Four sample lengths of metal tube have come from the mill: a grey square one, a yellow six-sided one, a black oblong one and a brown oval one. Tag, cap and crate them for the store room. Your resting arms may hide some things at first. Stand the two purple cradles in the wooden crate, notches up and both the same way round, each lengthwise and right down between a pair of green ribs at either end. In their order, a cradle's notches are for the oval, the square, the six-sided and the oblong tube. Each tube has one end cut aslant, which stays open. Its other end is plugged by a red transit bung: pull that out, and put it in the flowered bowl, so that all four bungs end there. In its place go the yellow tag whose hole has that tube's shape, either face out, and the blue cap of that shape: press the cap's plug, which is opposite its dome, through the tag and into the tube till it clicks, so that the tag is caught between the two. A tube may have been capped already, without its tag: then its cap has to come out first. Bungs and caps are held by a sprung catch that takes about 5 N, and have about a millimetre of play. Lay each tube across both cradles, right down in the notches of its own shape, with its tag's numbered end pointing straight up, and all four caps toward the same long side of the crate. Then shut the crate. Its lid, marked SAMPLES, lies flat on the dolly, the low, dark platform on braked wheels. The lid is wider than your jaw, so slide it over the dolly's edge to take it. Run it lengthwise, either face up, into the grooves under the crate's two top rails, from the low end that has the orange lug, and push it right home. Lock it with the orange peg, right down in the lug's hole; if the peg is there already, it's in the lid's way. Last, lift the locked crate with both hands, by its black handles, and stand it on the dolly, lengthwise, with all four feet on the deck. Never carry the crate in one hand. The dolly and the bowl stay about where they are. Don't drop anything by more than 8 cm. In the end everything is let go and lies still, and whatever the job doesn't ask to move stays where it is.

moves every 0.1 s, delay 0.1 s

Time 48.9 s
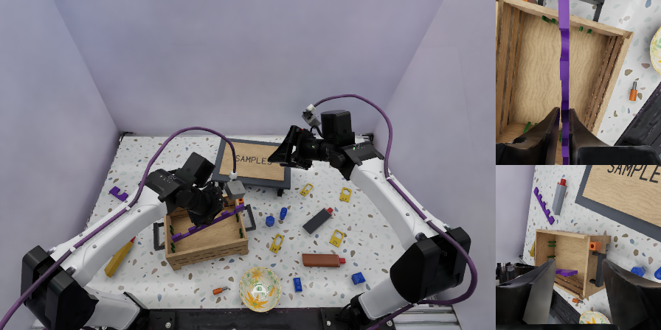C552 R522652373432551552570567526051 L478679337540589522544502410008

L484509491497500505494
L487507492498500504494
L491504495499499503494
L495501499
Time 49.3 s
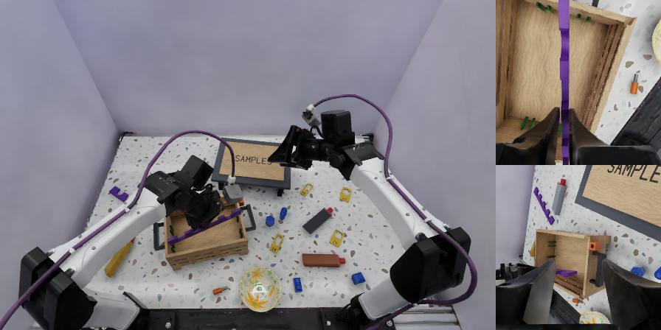C552 R522652373432551552570567526051 L475681335537591519543502410008

hold
hold
hold
hold
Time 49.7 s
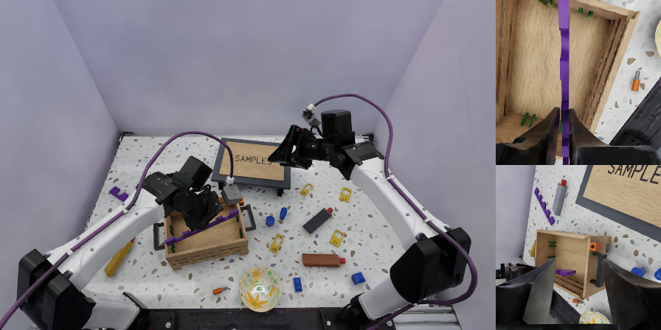C552 R522651373432551552570567526051 L474681335536591520543502410008

hold
R500502501
R500502501
hold
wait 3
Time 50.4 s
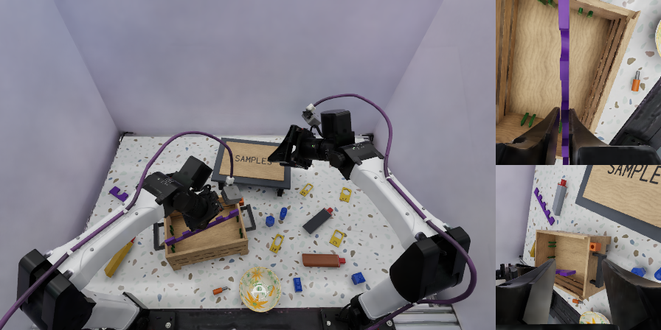C552 R522651373432551552570567526051 L474681335536591520543502410008

hold
L502502502
L503505503500501498494
L505511505501501498494
L507518507502501497494
L506524504501503497494
L505524503500505498494
L505520502500506498494
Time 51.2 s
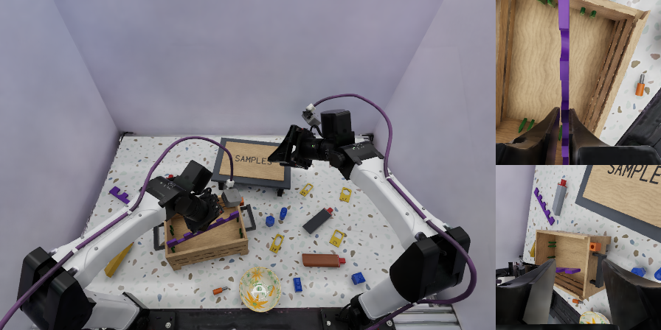C552 R522651373432551552570567526051 L474686335536591520543503410008

L506513503500505498494
L506512501500507498494
L505511500500509498494
L504512498500510499494
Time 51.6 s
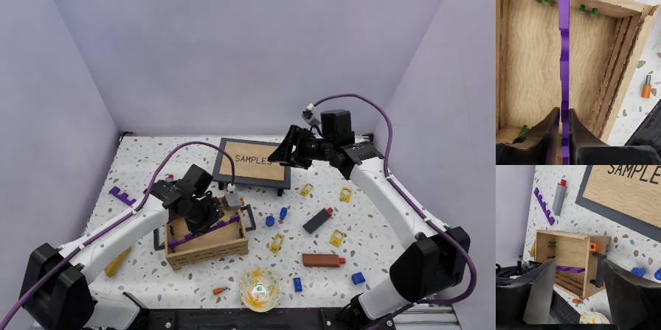C552 R522651373432551552570567526051 L474690336537591519540503408008

L503513497499511499494
L504510497499509499494
L503510497499510499494
L502510497499511499494
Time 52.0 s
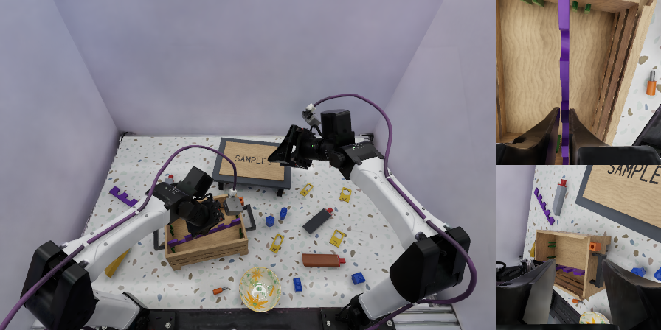C552 R522651373432551552570567526051 L474693335538591516533503406008

L502509497498510499494
L502508497498508500494
L502507497498506500494
L502505497498504499494
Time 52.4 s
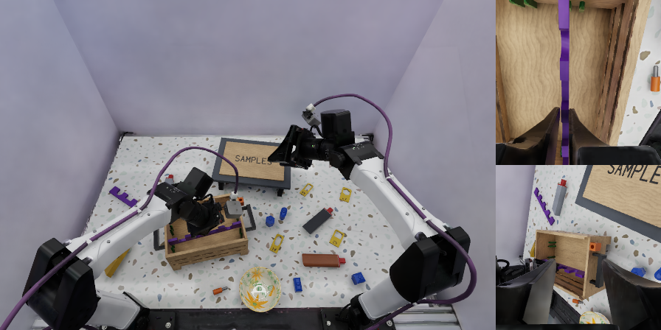C552 R522651373432551552570567526051 L474694335538591514526504404008

L502504496498503499494
L502504496498502499494
L502503496
L501503497
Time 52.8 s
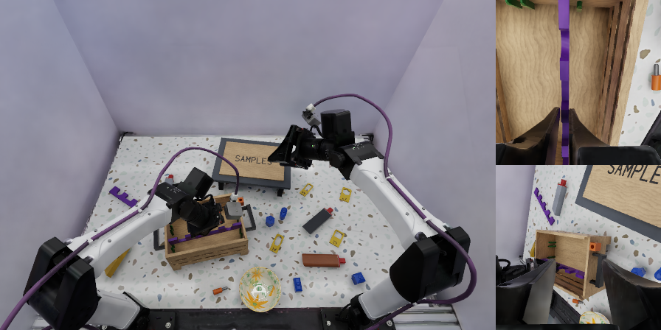C552 R522651373432551552570567526051 L474695335539591513524503403008

L501501498
L501501499
hold
hold
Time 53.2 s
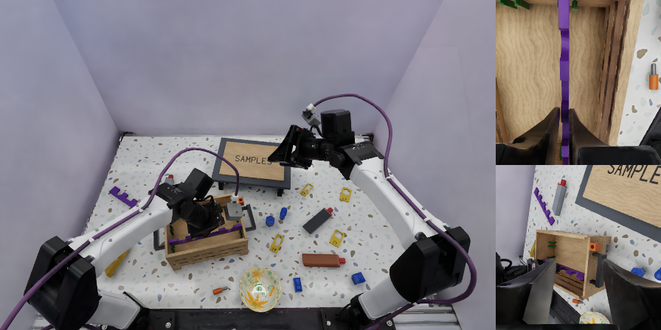C552 R522651373432551552570567526051 L475695334539591511523502403008

hold
L500501501
L501502502
L501506502499501500494
L501509503
L501514503498501501494
L501516504
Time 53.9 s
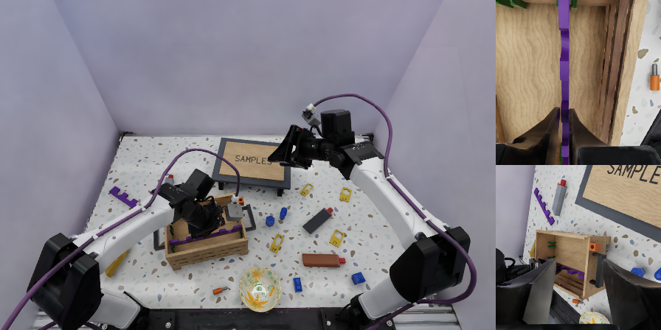C552 R522651373432551552570567526051 L475697334539592509523500403008

L502516503498500501494
L501514503498500501494
L501511503498500501494
L501506502
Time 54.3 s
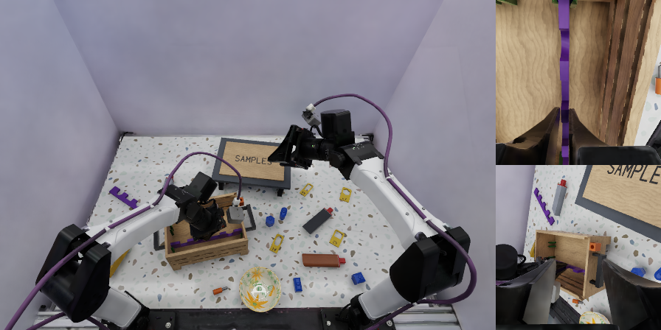C552 R522651373432551552570567526051 L475703335537593506522498403008

L501506502
L500506501499500501494
L500508501
L500507501498500501494
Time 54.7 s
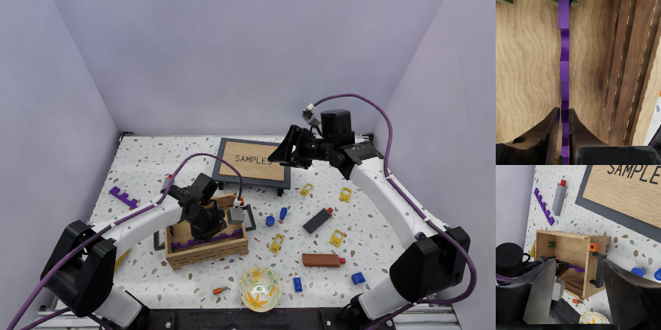C552 R522651373432551552570567526051 L475705335536593505522496403008

L500506501
L500505501
L500504501
L500504501
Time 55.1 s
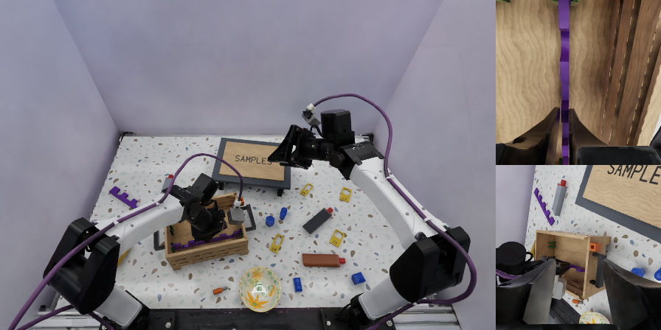C552 R522651373432551552570567526051 L475706335536593504522495403008

L500504501
L500504501
L500504501
L500504501
L500504501
L500504501499500501516
L500504501499500501516
L500504501499500501514
hold
L500497501
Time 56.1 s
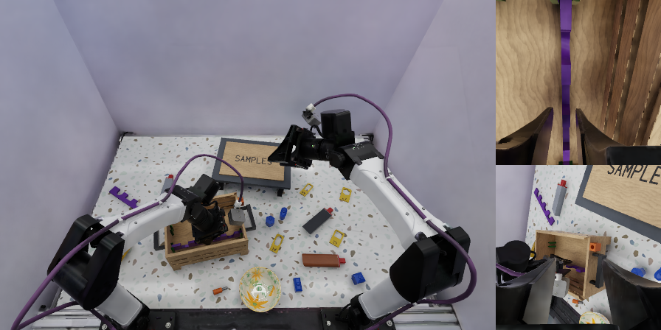C552 R522651373432551552570567526051 L475708335535594502522494403023

L499497500
L499497500
L499493499
L498490498
L496482495499500501500
L495473493498500502500
L495459497499497501500
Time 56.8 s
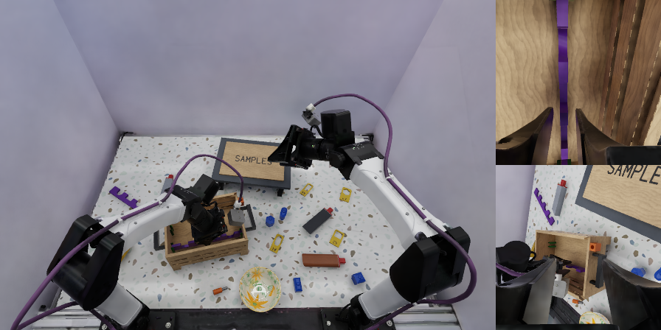C552 R522651373432551552570567526051 L474707333534594501522493403023

L495448503500493501500
L493442516503482499532
L490442526505471499532
L481449537506458499522
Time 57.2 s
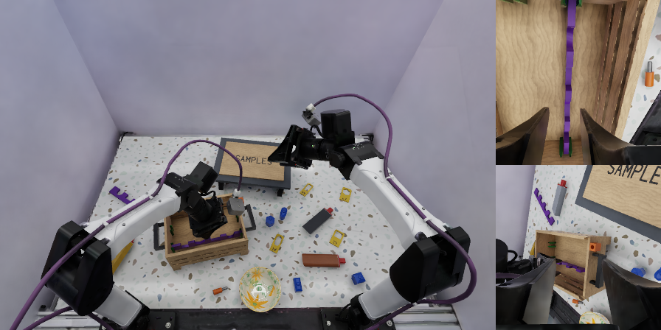C552 R522651373432551552570567526051 L474694337536593505529494404043

L475455544506449498500
L470459552507445496500
L468460558510444493500
L465467558509445493500
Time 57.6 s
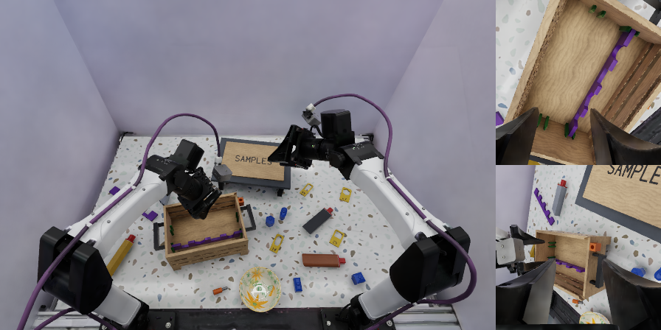C552 R522651373432551552570567526051 L468681350532591526566498425054

L462475557509447493500
L456489553506447493500
L452499550504448494500
L446512544501448494500
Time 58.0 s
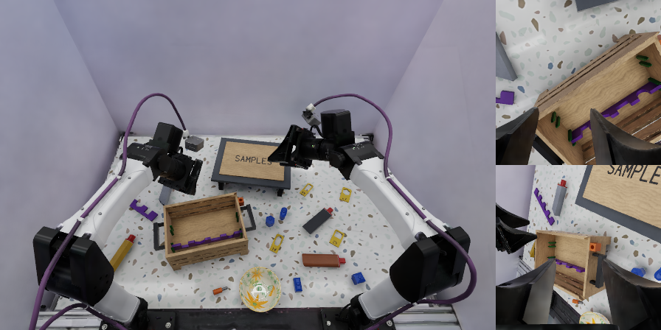C552 R522651373432551552570567526051 L455676364519588543594496466054

L442519541500448495500
L438525536500447496500
L435528531500447497500
L433531525501447497500
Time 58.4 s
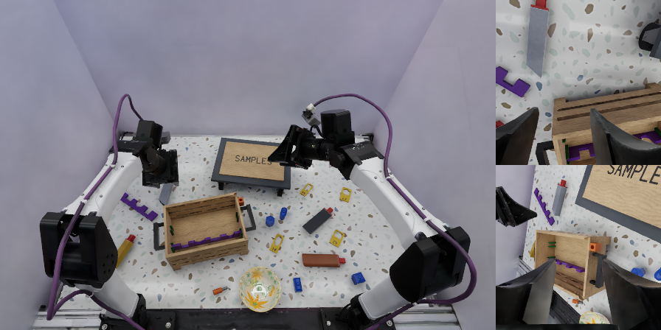C552 R522651373432551552570567526051 L437684373502590544599491514054

L431534519501448498500
L431538510499451499500
L432541504498455500500
L441538498497463501500
